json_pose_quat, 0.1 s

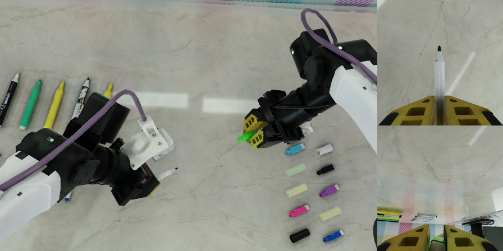R 380 -109 90, -23 59 -77, -93 -36 0, 12. L 288 76 89, 3 -52 -85, -77 -56 32, 8. Camera 149 3 755, 35 1 -94, 4 -100 0
{"right": {"position": [0.380, -0.109, 0.090], "rotation": [0.192, -0.775, 0.534, 0.278], "gripper": 0.012}, "left": {"position": [0.288, 0.076, 0.089], "rotation": [0.240, 0.874, -0.403, 0.126], "gripper": 0.008}}

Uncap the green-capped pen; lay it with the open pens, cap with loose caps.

{"right": {"position": [0.378, -0.159, 0.095], "rotation": [0.192, -0.797, 0.521, 0.238], "gripper": 0.000}, "left": {"position": [0.294, 0.107, 0.091], "rotation": [0.187, 0.907, -0.334, 0.175], "gripper": 0.000}}
